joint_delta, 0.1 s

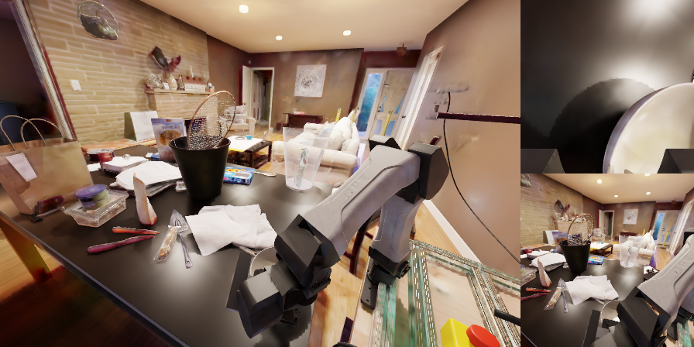R joints 65 108 74 -55 27 34, 181 252 38, 42 -18 -89, 42 -83 37, 29. Camera 84 504 486, 54 -74 -40, -80 -60 4

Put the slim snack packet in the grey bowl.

R525474579384511538501
